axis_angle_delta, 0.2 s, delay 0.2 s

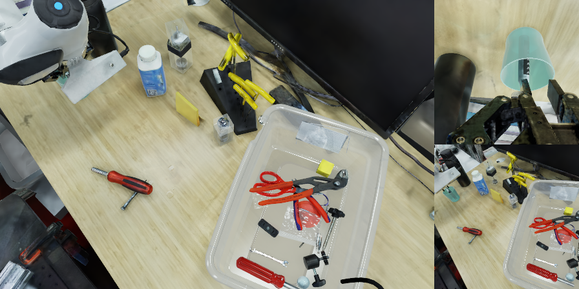R 457 364 122, 2 49 -87, -100 2 -1, 26. Camera 309 -282 813, 33 32 -89, 69 -72 0

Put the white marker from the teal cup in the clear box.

position: 1.1 2.1 -3.3; rotation: -0.15 0.75 -0.64 0.6; gripper: 2.7
